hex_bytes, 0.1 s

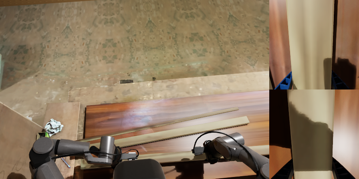R 395 1170 162, -9 99 -6, -7 5 100, 52. L -104 1167 127, 17 98 -3, 8 -5 -100, 52. Camera 1253, -1 89 45, 100 2 0

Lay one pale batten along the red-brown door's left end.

7F081A81D8027F47F6E398087F7822800800800E39
